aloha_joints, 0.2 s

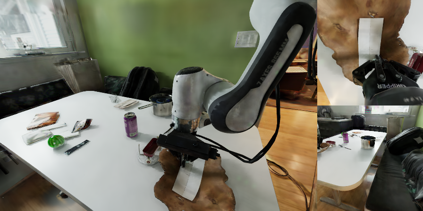R joints 12 32 16 -125 -24 156 110, 472 275 34, 0 -1 -100, 90 44 0, 9. Camera 245 564 447, 70 -56 -43, -63 -77 -3
[0.207, 0.556, 0.283, -2.185, -0.415, 2.724, 1.925, 0.10]

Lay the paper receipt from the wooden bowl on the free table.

[0.186, 0.534, 0.304, -2.201, -0.395, 2.720, 1.907, 0.00]
